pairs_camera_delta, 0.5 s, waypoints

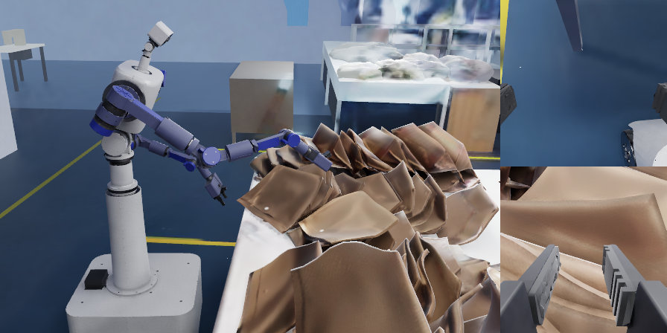R 349 13 2022, 75 49 45, 33 32 -89, 26. L -147 188 2660, 52 80 30, -8 39 -92, 82. Base. Camera 923, 0 -94 -34

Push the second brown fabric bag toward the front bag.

R: position x=+1 y=+5 z=+3 rotation rx=+0.0 ry=-0.1 rz=-0.1 grip=-26 | L: position x=-6 y=+4 z=-25 rotation rx=+4.7 ry=+8.3 rz=+0.9 | base forward=+0 left=+0 turn_left=+0.0
